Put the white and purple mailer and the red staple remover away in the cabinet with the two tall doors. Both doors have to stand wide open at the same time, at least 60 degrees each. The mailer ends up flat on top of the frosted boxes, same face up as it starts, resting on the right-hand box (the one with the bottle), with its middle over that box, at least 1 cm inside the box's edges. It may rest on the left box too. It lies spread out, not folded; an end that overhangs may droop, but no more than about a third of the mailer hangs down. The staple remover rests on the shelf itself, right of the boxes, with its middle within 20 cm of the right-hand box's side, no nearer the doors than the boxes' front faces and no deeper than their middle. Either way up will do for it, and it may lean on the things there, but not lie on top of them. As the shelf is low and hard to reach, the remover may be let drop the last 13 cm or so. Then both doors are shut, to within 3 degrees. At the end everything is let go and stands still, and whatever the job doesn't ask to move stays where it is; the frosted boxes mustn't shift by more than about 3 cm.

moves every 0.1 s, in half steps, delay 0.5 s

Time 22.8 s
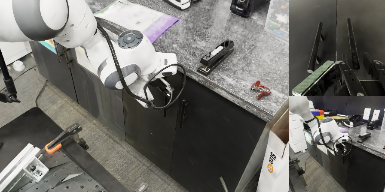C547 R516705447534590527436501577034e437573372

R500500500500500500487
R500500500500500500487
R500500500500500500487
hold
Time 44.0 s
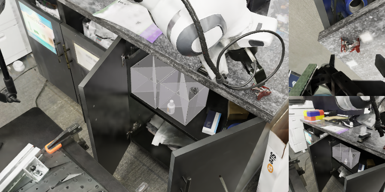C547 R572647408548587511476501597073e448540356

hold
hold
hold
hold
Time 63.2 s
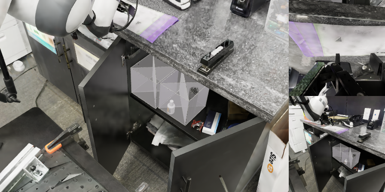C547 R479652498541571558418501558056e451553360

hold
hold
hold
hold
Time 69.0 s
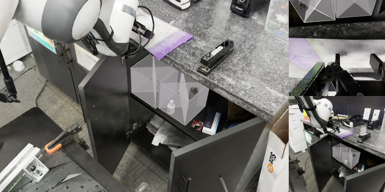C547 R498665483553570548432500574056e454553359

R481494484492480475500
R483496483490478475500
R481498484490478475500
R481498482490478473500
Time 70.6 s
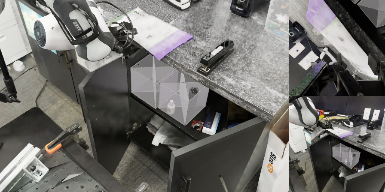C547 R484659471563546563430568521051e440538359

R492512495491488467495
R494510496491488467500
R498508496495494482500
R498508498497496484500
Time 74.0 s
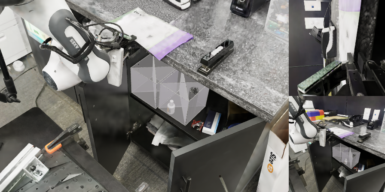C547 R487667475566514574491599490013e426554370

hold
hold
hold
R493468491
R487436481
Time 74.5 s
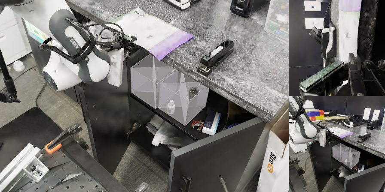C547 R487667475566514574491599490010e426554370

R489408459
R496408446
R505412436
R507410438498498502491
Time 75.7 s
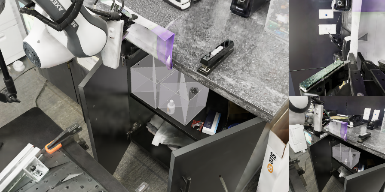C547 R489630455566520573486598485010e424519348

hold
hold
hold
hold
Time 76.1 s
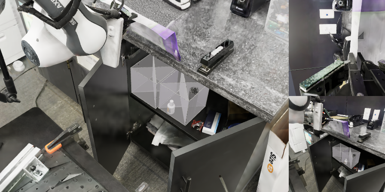C547 R489630455565520573487598485010e423518347

hold
hold
hold
hold
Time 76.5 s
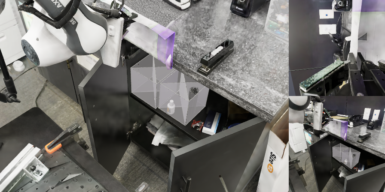C547 R489630454565520573487598485010e423518347

hold
hold
hold
hold
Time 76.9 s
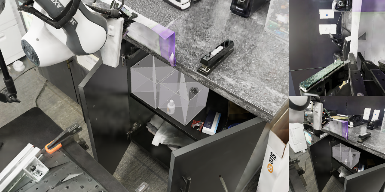C547 R489630455566520573487598485010e423518347

hold
hold
hold
hold
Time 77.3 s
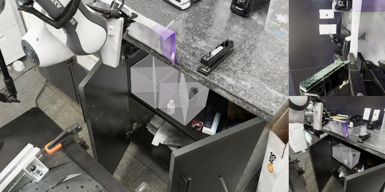C547 R489630455566520573487598485010e423518347

hold
hold
hold
R511528493498500504491
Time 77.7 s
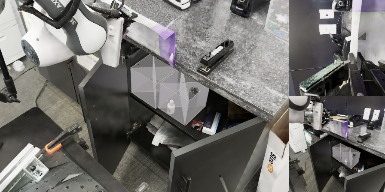C547 R489630455566520573487598485010e423519348

R521556486494500506491
R527572484494500506491
R517544493
R513540493498498504491
R517552487496498506491
R528570482493498507491
R519546493496500506491
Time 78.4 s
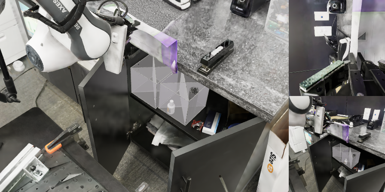C547 R493640452566524572484597482010e424521350

R512542495496498506491
R515550491494498506491
R528572482493500507491e510544529
R521548492e502532522
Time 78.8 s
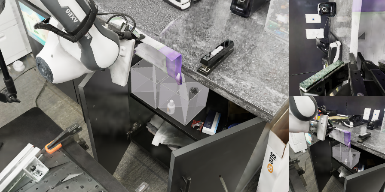C547 R496649449565527571482596479010e427526354

R512542503498498504491
R514552503496498504491
R526576498496500506491
R518550503
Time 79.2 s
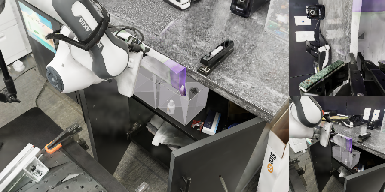C547 R499660447564533570478594475010e430532358

R511544513
R515548519498498502491e498550522
R520574522e502574530
R515552517
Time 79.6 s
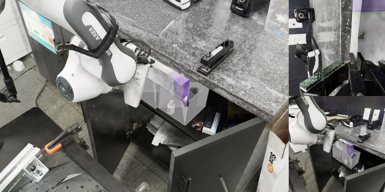C547 R503671446563536569476593473010e431540363

R513524517508500495491
R521508518517502485491
R524516524524500480491e476576524
R520520526526500478491e470588526
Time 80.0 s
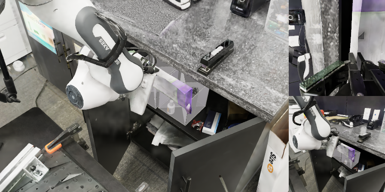C547 R507684449562538569475593471010e433551367

R520504530526500478491
R524500528524502480491
R534504525524502480491
R532506529524500480491e500596498
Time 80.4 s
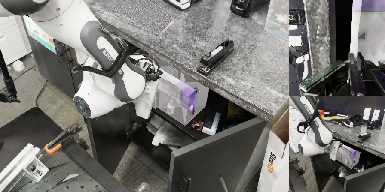C547 R511688452565525572484597481010e432563371

R530510532522500482491e501600492
R527510534517500483491
R535510537515502487491
R543512534515502489491
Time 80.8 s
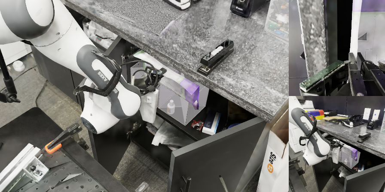C547 R516688459567501574499600499010e429580373

R523530518502500500491
R502544500489500509491
R481532480478500518491
R472514472478500522491
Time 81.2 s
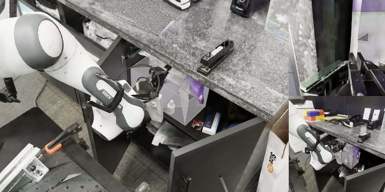C547 R520689464566484574511599511010e431596372

R467510461478500522491
R467518461478500520491
R471528460478500520491
R471526462478500522491
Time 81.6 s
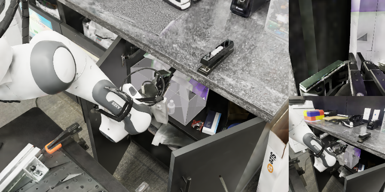C547 R523696467566486574510599510010e434604368

R473520466478500522491
R472520470478500520491e471462508
R480520476478500520491e473474506
R481516484478500520491
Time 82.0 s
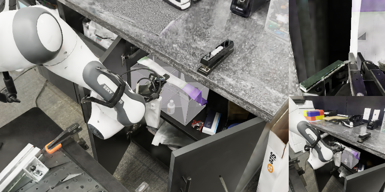C547 R516701459567510574494599492010e430588373

R504512504485500513491
R529510516494500506491
R539518533502500500491
R535520541504500498491e517562493
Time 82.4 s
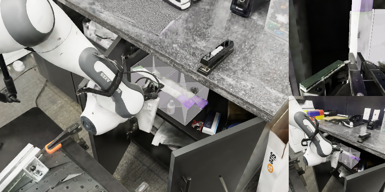C547 R511705453564529571481596479010e428581374

R537510543504500496491e515560491
R533508537502500496491
R528506526504500498491
R521504512
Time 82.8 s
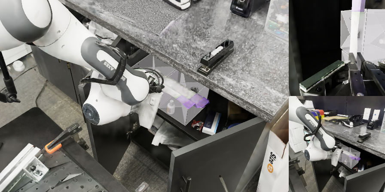C547 R514708456562538569475592471010e428583374

R515504511
R511502515500502500491
R517502513
R517504507
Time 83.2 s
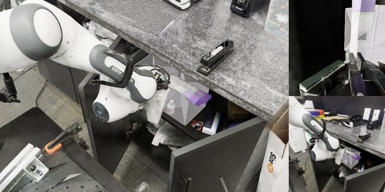C547 R519709463562534570477594474010e431591373

R513502507500500500491
R513502511
R513504509
R512504505500502500491
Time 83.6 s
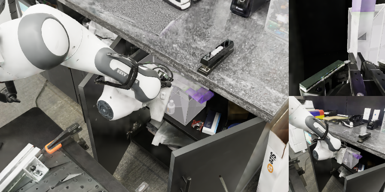C547 R522709466563533570478594475010e434595371

R508500501
R502500498
R502500496
R502500496
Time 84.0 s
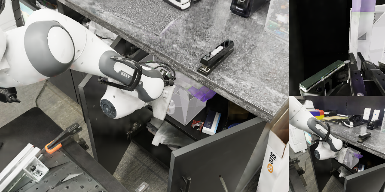C547 R524709469563533571478595476010e436598370

R504500496
R504500498
hold
hold
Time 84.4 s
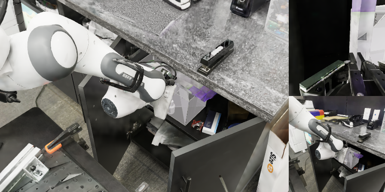C547 R525709469563532570478595476010e437600369

hold
hold
hold
R482500478494500506491
R461500459487500513491
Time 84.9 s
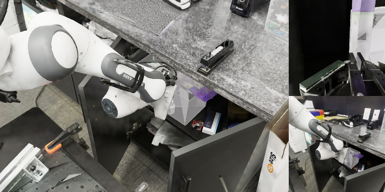C547 R525709469563533570478595476010e438599369

R450496450478498520491
R453496454476498522491
R475514464476500522491
R486528475480500519491
R498536496489500511491
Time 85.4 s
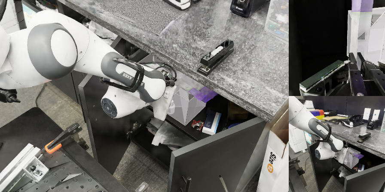C547 R523710466563537569476593473010e437597370

R509536509
R517530519504500496491
R518518522509500493491e521540486
R520506522509500491491e519526487
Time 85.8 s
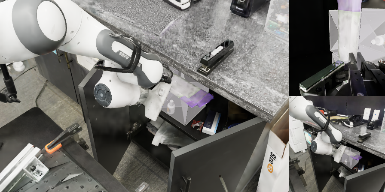C547 R515711458555556561462583458010e434586372

R515504511506500494491
R511506509504500496491
R503504514
R509504513504500496491
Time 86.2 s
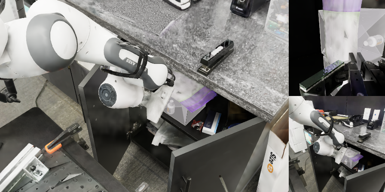C547 R517717460555557561462582458010e439594370

R513504509504502496491
R513506509504500494491
R507504509
R504502506
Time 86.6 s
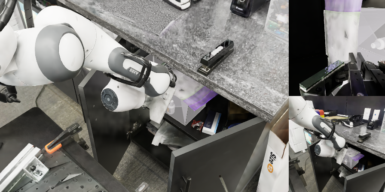C547 R519718463556553563464585461010e441598368

hold
hold
hold
hold
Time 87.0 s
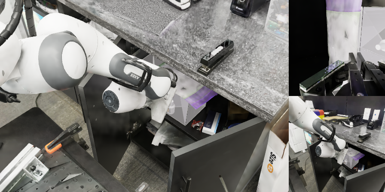C547 R521719465558550565467587463010e442601367

hold
hold
hold
hold
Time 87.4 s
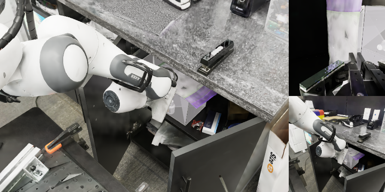C547 R522718465558550564467587463010e442602366

hold
R500500500502500500539
R500500500502500500539
R500500500500500500537
R500500498500500500527
R500500500500500500517
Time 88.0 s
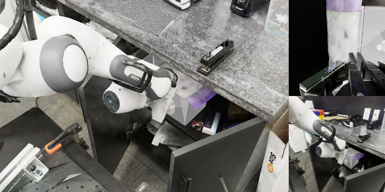C547 R522719465558550564467587463010e442602366

R500500500500500500507
hold
hold
hold
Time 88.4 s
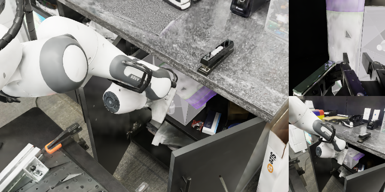C547 R522719465558550565467587463041e442602366

hold
hold
hold
hold
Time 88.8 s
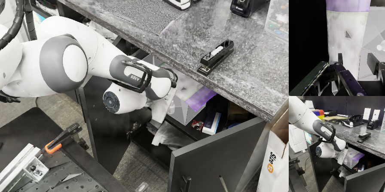C547 R522719465558550565467587463048e442601367

R484500479
R465500459
R448484450500502500500
R443468455498502502500
R464470467
R461454463496504504488
R445440458496506506488
R429412456494508506483
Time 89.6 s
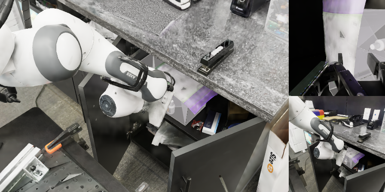C547 R515719459558550564466586463048e438594370

R435400465496508504492
R452404472496508504485
R459400481496508504491
R463394489496508502485
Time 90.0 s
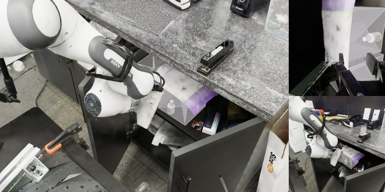C547 R506711451557555561462584461036e429577373

R462394493496508502491
R452402494498508502484
R446406496496508502490
R438438499498506500493
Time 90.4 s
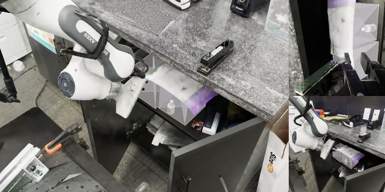C547 R495693447558558557458581460022e419557372

R434470503
R436490503
R466490503
R463492505
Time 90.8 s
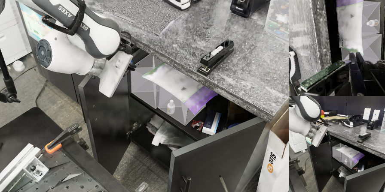C547 R484669446559561552454579460000e409540366

R454500504
R429502508e463496489
R453498506e475496492
R466500501
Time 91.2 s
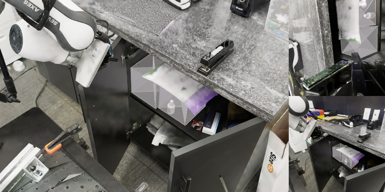C547 R471665447560561552453579461000e400535362

R456502504
R425502512
R451502506
R480524500
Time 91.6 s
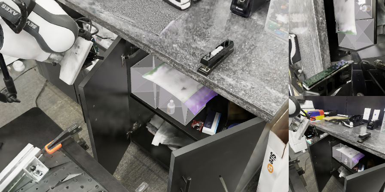C547 R460665449560561552453579461000e394534360

R492542501
R479550508
R485528509
R500520504
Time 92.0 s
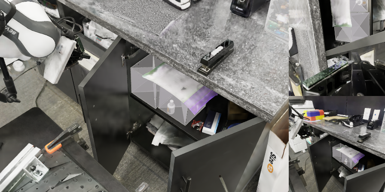C547 R448666450560561552453579461000e389534359

R506520502
R504528502
R502524504
R502514504
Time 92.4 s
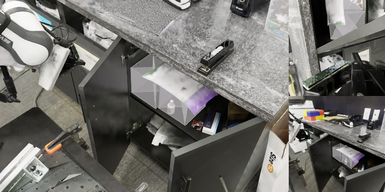C547 R444673450560561551453579460000e386539361

R504512504
R504514504
R504516502
R502514504
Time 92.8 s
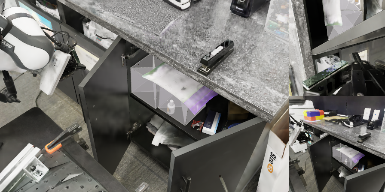C547 R444679450560561551453579460000e385543363

R504508504
R504502504
R504500502
hold
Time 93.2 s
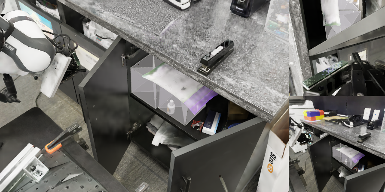C547 R444681450560561551453579460000e385545364

hold
R512500497
R521500494
R527500488
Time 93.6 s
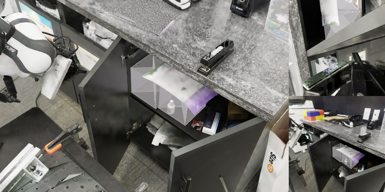C547 R444682451560561551453579461000e386546364

R525500488
R521498486500502498500
R523498484
R528498480502502496500
R528498480
R529496482504502496500
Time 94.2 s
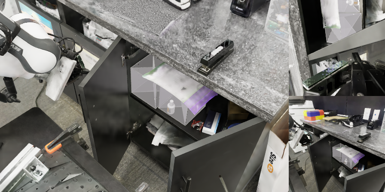C547 R448682449561561551453579461000e387546365

R531496484
R535498485502502496500
R537500483502502496500
R541500485
